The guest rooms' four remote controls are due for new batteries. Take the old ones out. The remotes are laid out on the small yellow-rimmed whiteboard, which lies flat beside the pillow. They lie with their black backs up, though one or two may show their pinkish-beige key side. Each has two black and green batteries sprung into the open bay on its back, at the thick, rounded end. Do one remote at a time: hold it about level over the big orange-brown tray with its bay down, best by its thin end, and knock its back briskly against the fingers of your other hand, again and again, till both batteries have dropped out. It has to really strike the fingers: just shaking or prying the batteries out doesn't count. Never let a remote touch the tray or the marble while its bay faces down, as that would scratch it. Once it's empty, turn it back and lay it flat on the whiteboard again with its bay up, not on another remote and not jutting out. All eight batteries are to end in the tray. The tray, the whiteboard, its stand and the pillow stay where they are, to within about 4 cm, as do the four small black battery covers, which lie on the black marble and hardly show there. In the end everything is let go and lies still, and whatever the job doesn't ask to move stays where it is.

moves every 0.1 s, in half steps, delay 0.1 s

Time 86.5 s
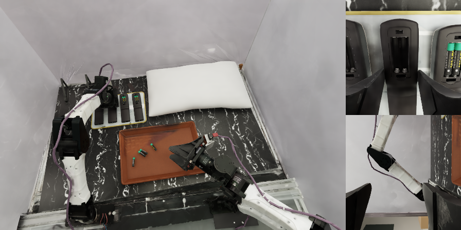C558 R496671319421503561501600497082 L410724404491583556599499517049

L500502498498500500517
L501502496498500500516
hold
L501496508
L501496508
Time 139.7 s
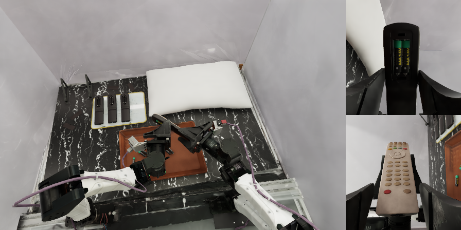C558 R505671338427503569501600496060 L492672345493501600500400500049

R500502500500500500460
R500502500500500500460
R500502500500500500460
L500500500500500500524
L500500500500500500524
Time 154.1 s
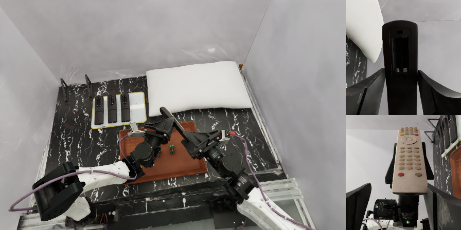C558 R510665331442495581496600503082 L497671349527496596498400496049

R531546464487504490500 L474512529495498511490
R520550484485506490500 L466512542492500517490
R509552507485508488500 L459518549486504528490
R502554516484506486500 L457514551486510534490
R502538512489506491500 L457512553483514540490
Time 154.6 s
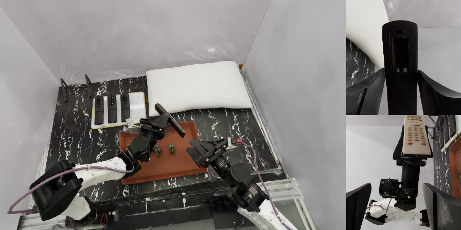C558 R514666324441496581497600502082 L490674356524502597506400501049

R503530510491506495500 L457516553482518544490
R501524508495504495500 L455528553478520550490
R503518506496504498500 L455536551475520553490
R501508504 L472528529481518540490
L472528529481518540490
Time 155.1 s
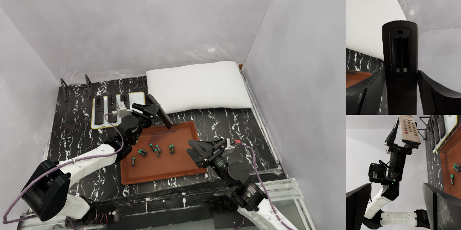C558 R514671325442502582501600498082 L478677369525518595530405510049

R500494500 L470538532481520542490
R500494500 L474530529484516534490
R500494498 L462534542483514538490
R500494498 L460546541478514544490
R500494498 L474540531481514536490
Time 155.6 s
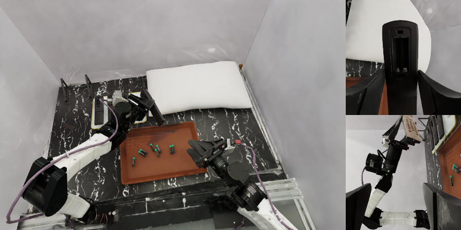C558 R515671326443502582501600498082 L471680376527531591549414515049

R500494498 L463540538481512538490
R500494498 L459546537479514542490
R500494498 L457550549476514547490
R500494498 L451554556475514551490
R500494498 L454564549473514553490
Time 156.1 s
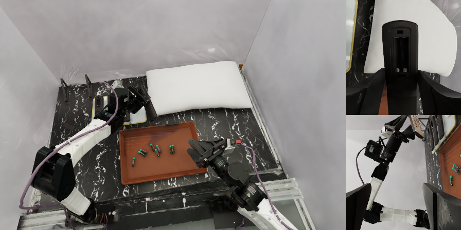C558 R515671326443502582501600498082 L463685386523545586568429519049

R500496498 L458570543471516555490
R500496498 L459572539471516555490
R498496500 L459570539471516557490
L453570538471514557490
L447568540473512557490
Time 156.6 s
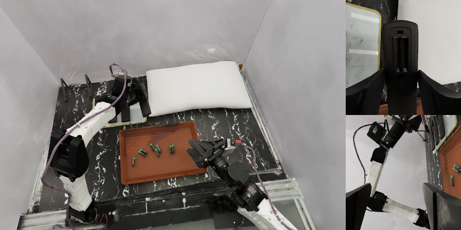C558 R515671326443502582500600498082 L457694398515561578587454519049

L445568537472510559490
L441570533472508559490
L447574523473508555490
L452580512474506549490
L458584497477504539490
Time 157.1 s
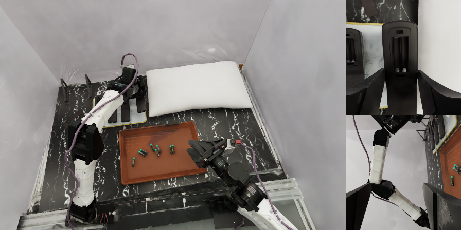C558 R515671326443502582500600498082 L451704409502571570597482516049

L465580491482502530490
L473562487487500523490
L479550489492498515490
L481552490495496511490
L485556492495496509490
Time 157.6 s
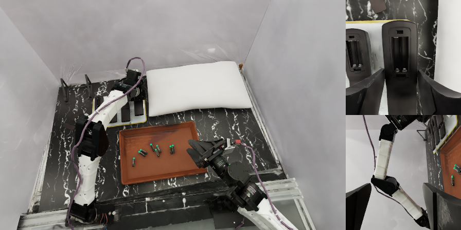C558 R515671326443502582500600498082 L448713409495575565599495514049

L487550492495496507490
L488540497497496508490
L490538497497496508490
L489544495495496507490
L489548493495496507490
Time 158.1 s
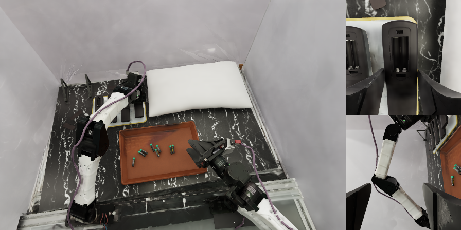C558 R515671326443502582500600498082 L448717409494575565599496514049

L489548491495496507490
L489542491493496507490
L489532493495496507490
L489526493495498507490
L489522493495498505490
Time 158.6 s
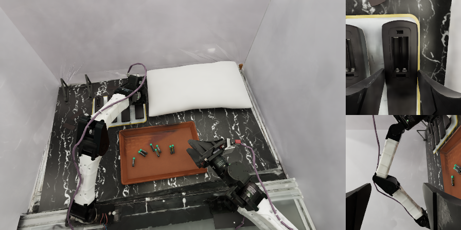C558 R515671326443502582500600498082 L448721409494576565599496514049

L489522493495496505490
L489522491495496505490
L491520491495498505490
L495516493
L498506498
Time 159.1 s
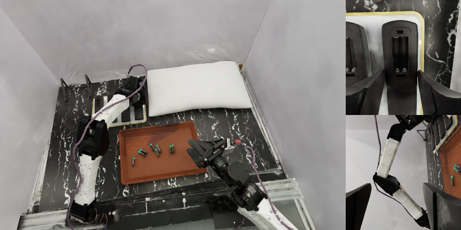C558 R515671326443502582500600498082 L447723408491576564599499515049

hold
hold
hold
L502498500500500500517
L502498498500500500517
L502498500500500500517
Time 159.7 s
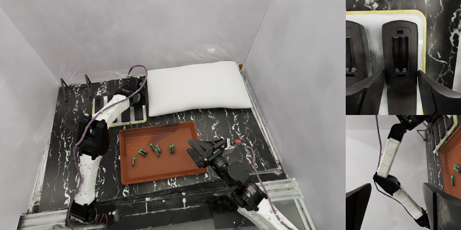C558 R515671326443502582500600498082 L446723408491577564599499515056

L502498500
hold
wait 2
L501452496
L499408494
L496374483
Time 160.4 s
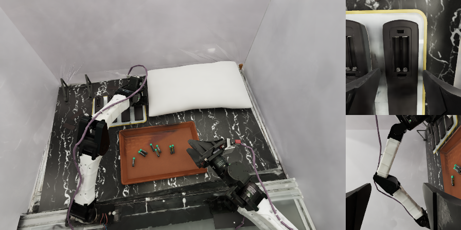C558 R515671326443502582500600498082 L446722408490577563599500515065

L495356473
L486390436
L477412410
L476430404
L477440408506500497500
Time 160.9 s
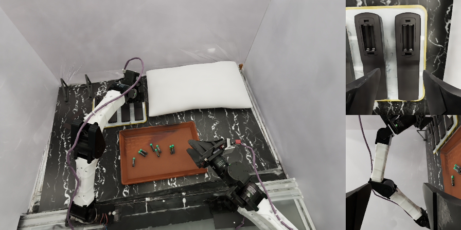C558 R515671326443502582500600498082 L443709400489579560599502515065

L482446421513498496500
L485456426511498495500
L486456424513498496500
L487452426513500494500
L487456426513498494500
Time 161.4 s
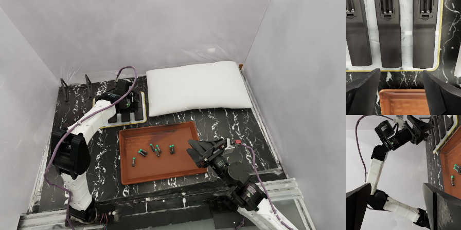C558 R515671326443502582500600498082 L438705382489580559599503515065

L486456424513498494500
L488460422513498494500
L488468420511498493500
L486470418509498495500
L484470417509496495500
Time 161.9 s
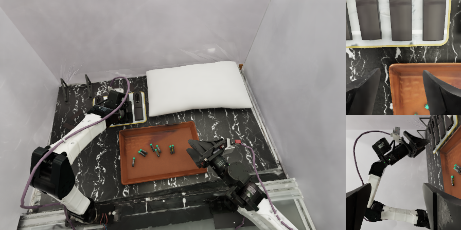C558 R515671326443502582500600498082 L435701366490579561599502514065

L484474419507496495500
L486478424507496495500
L485484430505496495500
L486492436
L487496442
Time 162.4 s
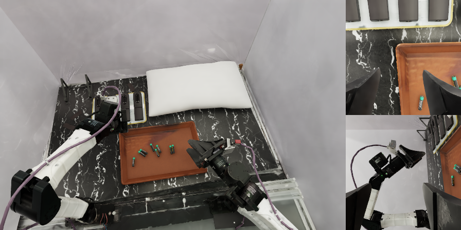C558 R515671326443502582500600498082 L432697354491576564599500514065

L490498450
L491500457
L493502463
L494502467
L494502467
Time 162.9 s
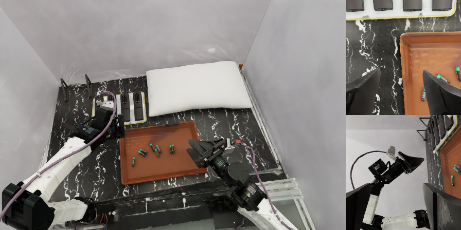C558 R515671326443502582500600498082 L430696347491576564599500514065

L494502467
L492502465
L494502469
L495502475
L496504481
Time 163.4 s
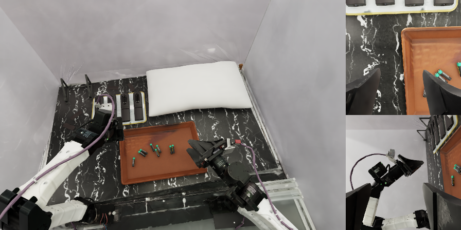C558 R515671326443502582500600498082 L429695344491576565599500514065

L496506483
L498504484
L498504484
L498504486
L499500492
